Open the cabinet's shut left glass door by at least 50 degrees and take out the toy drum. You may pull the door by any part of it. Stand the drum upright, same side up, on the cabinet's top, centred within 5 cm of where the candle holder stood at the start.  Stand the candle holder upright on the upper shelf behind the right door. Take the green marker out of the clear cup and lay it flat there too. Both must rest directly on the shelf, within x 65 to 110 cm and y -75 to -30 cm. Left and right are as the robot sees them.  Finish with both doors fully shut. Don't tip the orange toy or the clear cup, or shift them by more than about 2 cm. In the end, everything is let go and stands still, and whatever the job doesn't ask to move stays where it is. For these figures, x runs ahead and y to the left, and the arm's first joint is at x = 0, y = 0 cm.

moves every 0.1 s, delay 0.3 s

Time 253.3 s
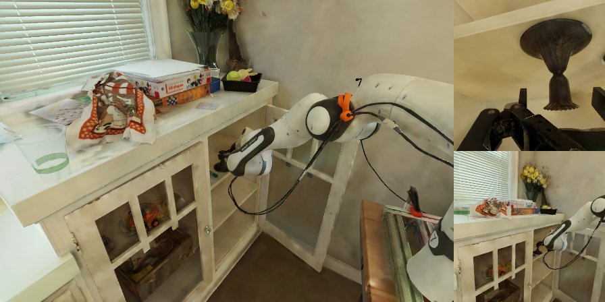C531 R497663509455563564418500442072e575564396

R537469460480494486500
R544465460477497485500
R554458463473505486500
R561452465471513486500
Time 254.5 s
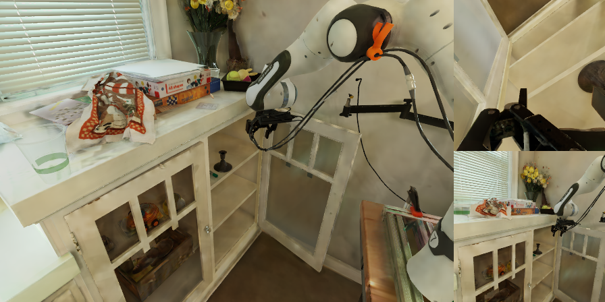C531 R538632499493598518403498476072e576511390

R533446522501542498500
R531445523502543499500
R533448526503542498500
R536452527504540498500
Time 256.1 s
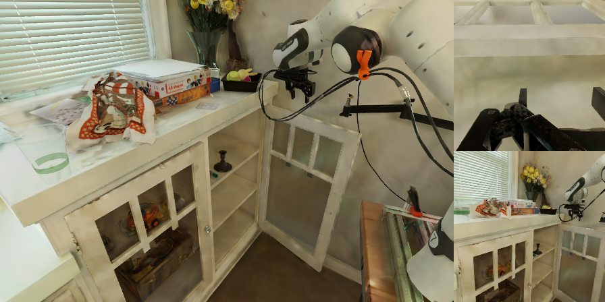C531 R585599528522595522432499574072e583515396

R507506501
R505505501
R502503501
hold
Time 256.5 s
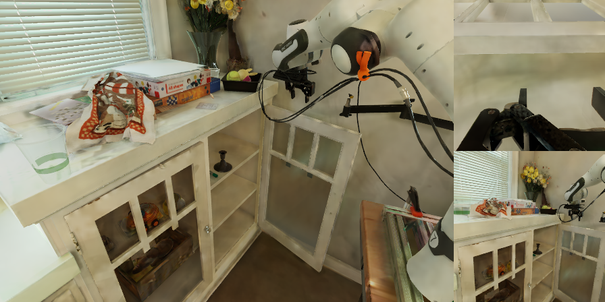C531 R586599529524594523432500574072e583516396

R497499500
R497499500
R498499500
hold
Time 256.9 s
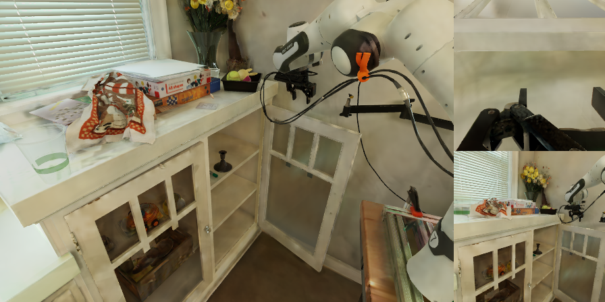C531 R587600529525594522432501574072e583517397

hold
hold
hold
R500503499500500500460
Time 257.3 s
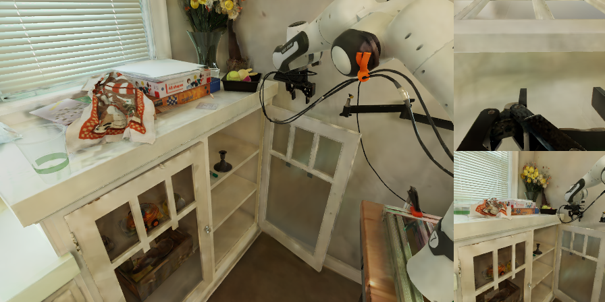C531 R587600529524594522432500574072e583517397

R500507499500500500460
R500517499500500500460
R501527499500500500460
R501536499500500500460
R502542498500500499460
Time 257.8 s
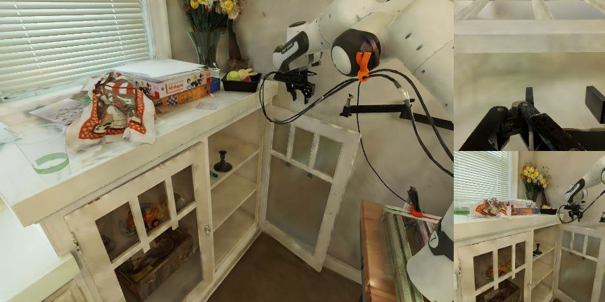C531 R586601529524594522432500574055e583517397

R500538497500500499468
R498533496500500500477
R495521494500500500487
R494512492
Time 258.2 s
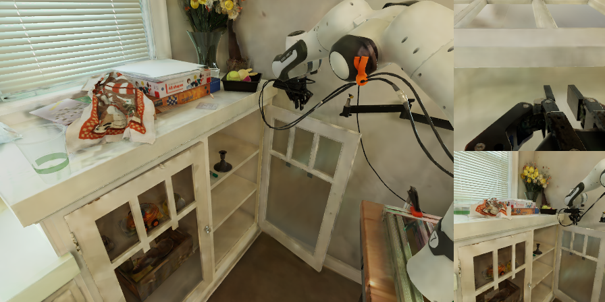C531 R586610529524594522432500573018e583520398

R492504489500497500500
R489501486500495500500
R485500480499491500500
R481499473498487500500
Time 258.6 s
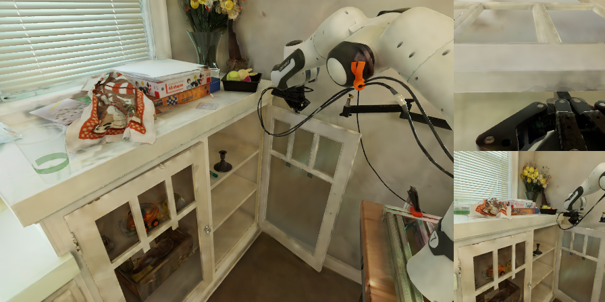C531 R585617529524594523432500573000e582523399

R473499466497483500500
R466499460496480501500
R458499456496478501500
R453500453495477501500
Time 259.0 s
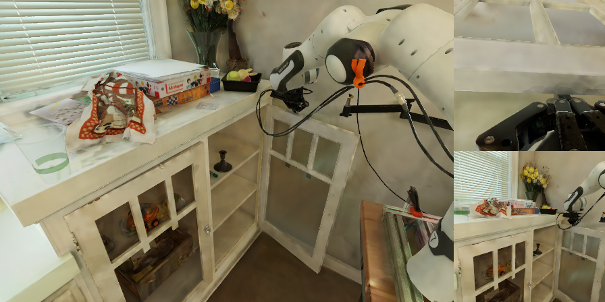C531 R583617528523593527427499568000e581521397

R448500451495475501500
R446500450495473501500
R443501448495468501500
R442501447495464501500
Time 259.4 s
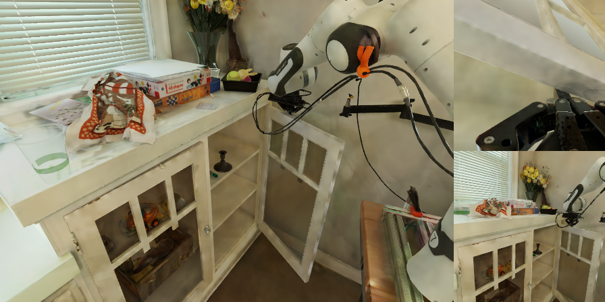C531 R573617523518593533414499550000e578513393

R443501449496461500500
R445499452498459500500
R451497459501459500500
R459497465505460500500
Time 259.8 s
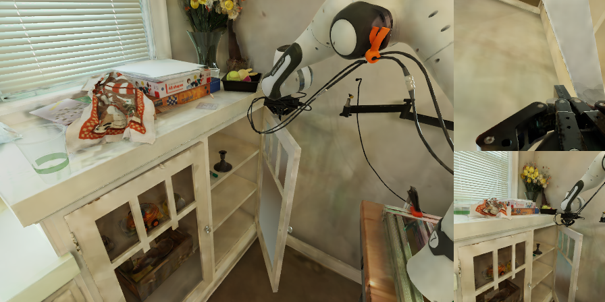C531 R559617515509593535403500525000e577507389

R465497472509463500500
R469499476511466500500
R472502480513470501500
R474504483514473502500
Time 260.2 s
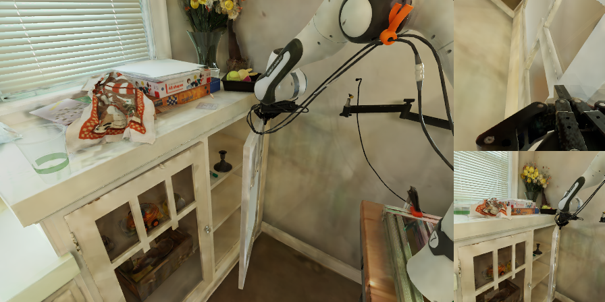C531 R540617506492592539401498485000e579502386

R477505486514477503500
R479507490513479503500
R482510494511481503500
R483512497510482503500
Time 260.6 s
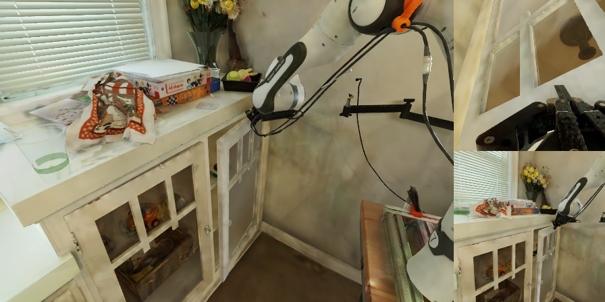C531 R525616501473584548411497454000e584501389

R487513500508484502500
R489513501506486501500
R493513502504490500500
R495512502503492499500
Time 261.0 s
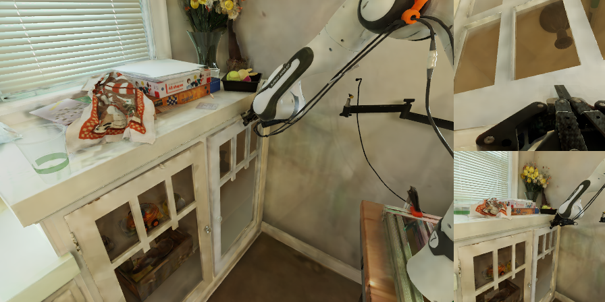C531 R518616500461577550420498441000e591504393

R498513501502495499500
R501513499502496498500
R501513499502497498500
R501512499501497498500
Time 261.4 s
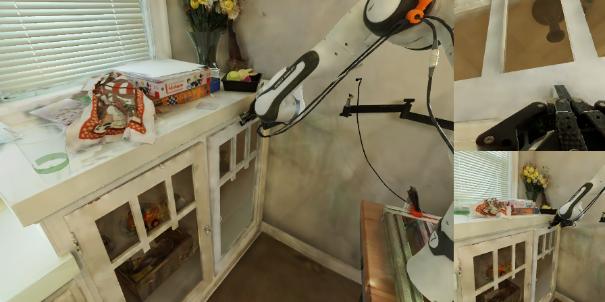C531 R515616500454574549425498434000e596507397

R501512498501497498500
R501511499
R501509499
R501507499
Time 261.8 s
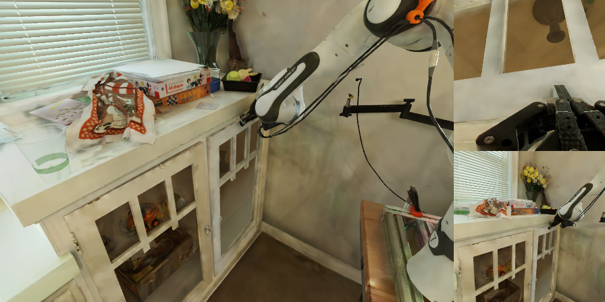C531 R515616500454574549426499433000e596508397

R501504500
R501502500
hold
hold
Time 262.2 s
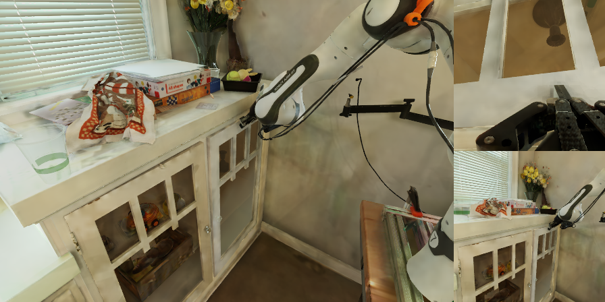C531 R515619500454574549427500431000e596509398

hold
hold
R505498495499501499540
R508497490498501498540
R512496476494502495540
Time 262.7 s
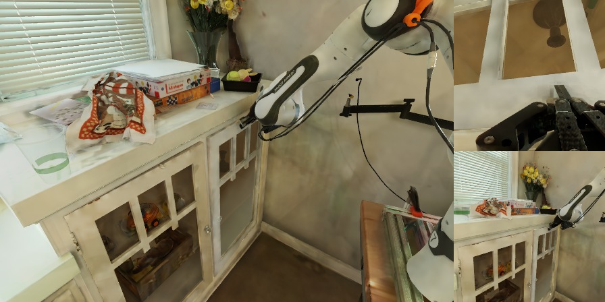C531 R515619500454574549427500431000e596510398

R514493461491503493540
R507492443487503489536
R499490430484504487527
R483489420483504485519
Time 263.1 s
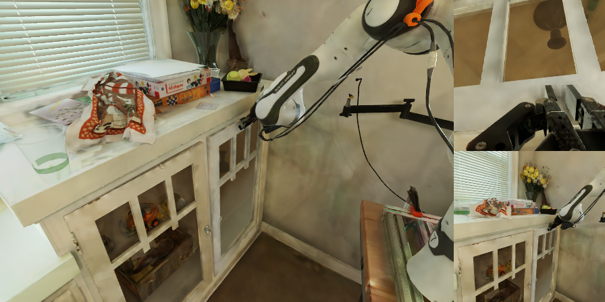C531 R516620498455576547428500431028e594507396

R472488415482504485510
R466489414482504485500
R466491416482504486500
R468494420484504487500
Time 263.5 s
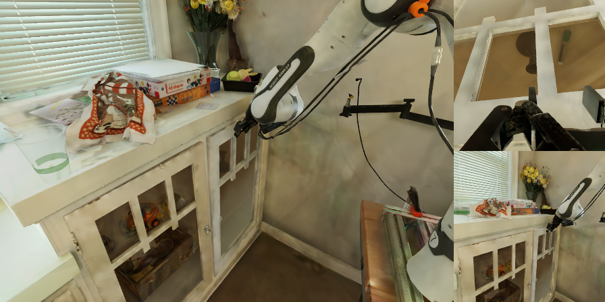C531 R509620479466587536429501429056e586498386

R469498423486503489500
R467503428492502493500
R463508432497502497500
R461515435503501502500
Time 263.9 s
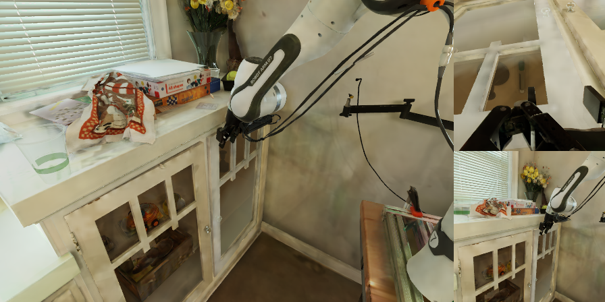C531 R495620454477595521431500427056e575492374

R459520437507500506500
R457524438510500510500
R456527439511500511500
R458526444511500511500
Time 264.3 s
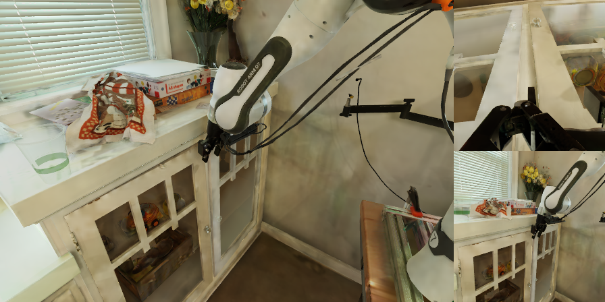C531 R481622436477595519433499425056e568492366

R459523449511500510500
R468517463508500508500
R477511476506501507500
R489504494504503505500
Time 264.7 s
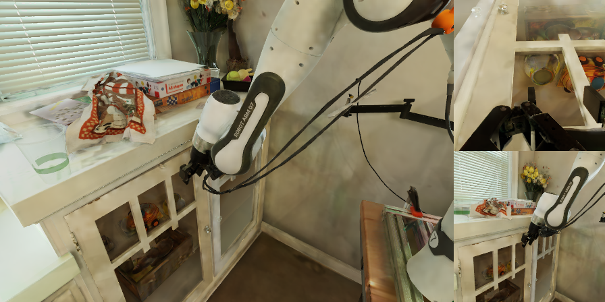C531 R465631413464589529438500422056e555497354

R497498506502505503500
R501496511501506502500
R501495510500506502500
R501496507500505502500
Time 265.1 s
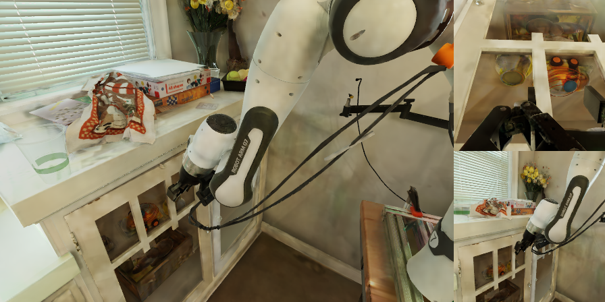C531 R459635404459585532441501419056e548502346

R501497504500505502500
R501498503500504501500
R501499501500503501500
hold
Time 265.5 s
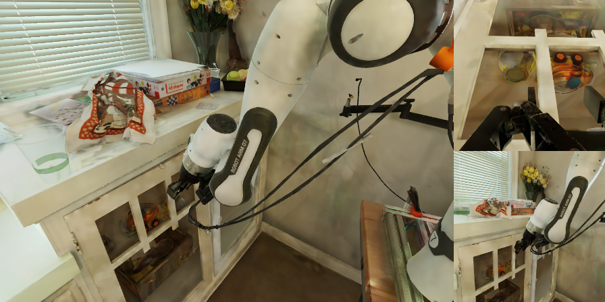C531 R459634407458585533439501421056e548503346

hold
hold
hold
hold
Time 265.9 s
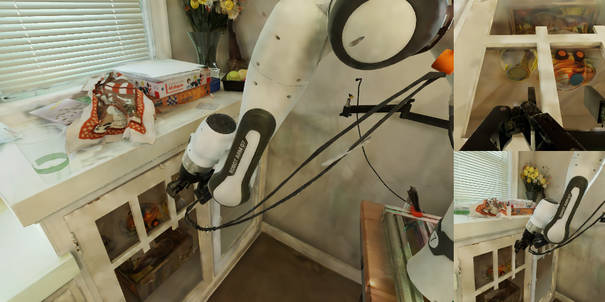C531 R459634407459584534437500423056e547503345

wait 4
R498501501
R496502503501500501500
R489505509502500502500
R483508514503500503500
R478510519504500504500
R474512521504500505500
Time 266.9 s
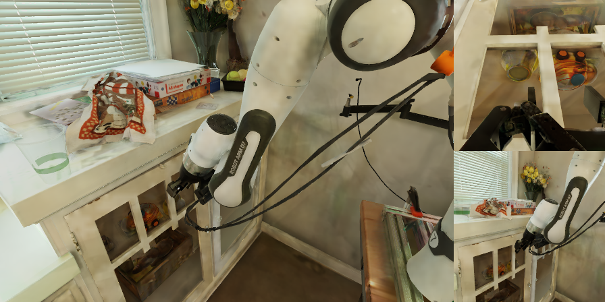C531 R459634407458584534437500423056e547504345

R476511520504499505500
R478511518504500504500
R483508515503500503500
R485506513502500503500
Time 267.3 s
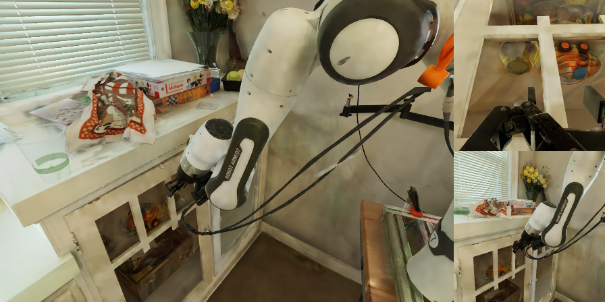C531 R454636411455581537437500423056e544509345

R488503509
R491501507
R494501506
R495500506
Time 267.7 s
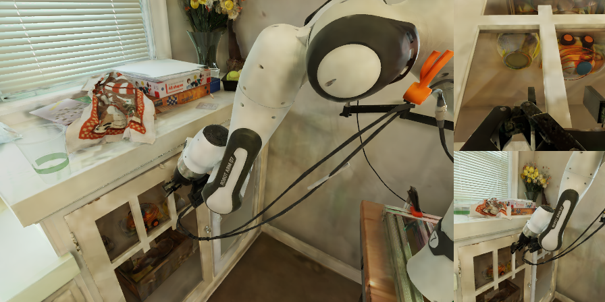C531 R451638413453579539437501422056e542513346

R496501506
R496501506
R496501505
R497501502
R497501500
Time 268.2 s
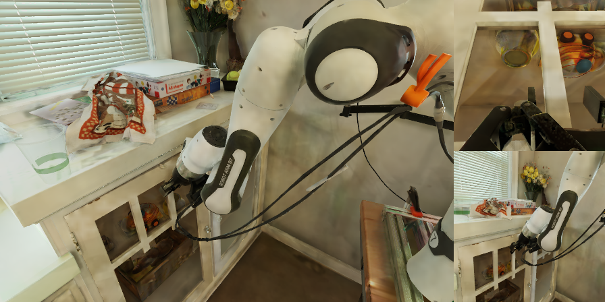C531 R450638414452579539437500422056e542514346

R498501498
R499501497
R500500498
hold
